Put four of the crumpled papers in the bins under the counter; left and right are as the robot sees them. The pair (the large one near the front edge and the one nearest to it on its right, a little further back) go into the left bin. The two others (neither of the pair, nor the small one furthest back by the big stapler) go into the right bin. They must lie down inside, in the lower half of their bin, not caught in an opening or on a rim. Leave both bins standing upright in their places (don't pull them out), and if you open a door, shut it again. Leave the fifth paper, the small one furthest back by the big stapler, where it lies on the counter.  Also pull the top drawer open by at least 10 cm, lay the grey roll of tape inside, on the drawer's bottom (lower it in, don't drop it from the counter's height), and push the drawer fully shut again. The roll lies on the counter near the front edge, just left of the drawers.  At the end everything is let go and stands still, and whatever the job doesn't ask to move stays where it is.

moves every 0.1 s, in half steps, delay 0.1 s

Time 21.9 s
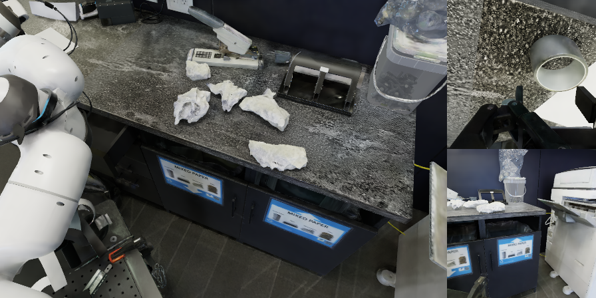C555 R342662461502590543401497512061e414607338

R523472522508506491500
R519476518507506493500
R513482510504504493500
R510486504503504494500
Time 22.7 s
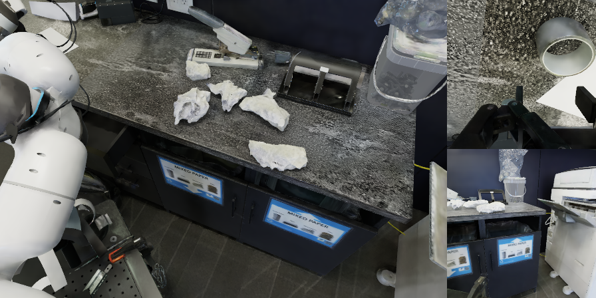C555 R344658465507588547401500515061e411606337

R501504496
R500504494
R499504496
R499502496
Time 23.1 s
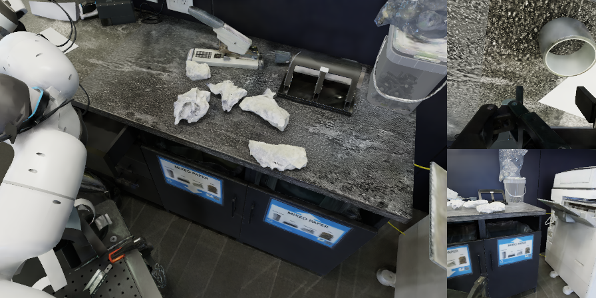C555 R345658464508588546401501515061e411606337

R497502497
R497502497
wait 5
R500516508501498501500
R499532518503496500500
R497554531506492500500
R490570544509490503500
R488576547509490503500
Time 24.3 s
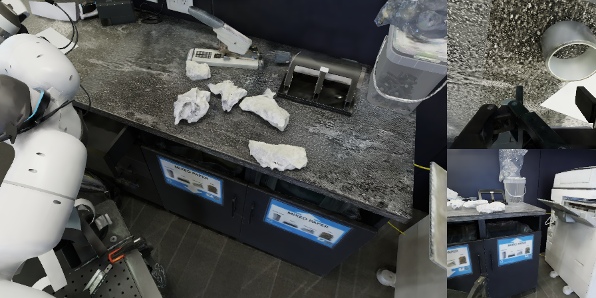C555 R346662465508588547401502515061e411607338

R486576545509490503500
R485568538507490501500
R485560533507492501500
R487556527504492501500
